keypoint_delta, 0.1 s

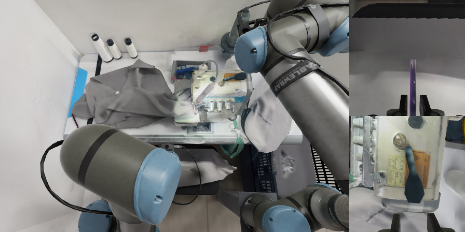R 247 554 370, 1 100 0, -8 0 100, 34. L -105 994 49, -14 99 0, 99 14 3, 17. Camera 1041, -5 95 32, 100 6 0

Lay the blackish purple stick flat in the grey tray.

R500500500500500495500499504 L500502500503501500494500500
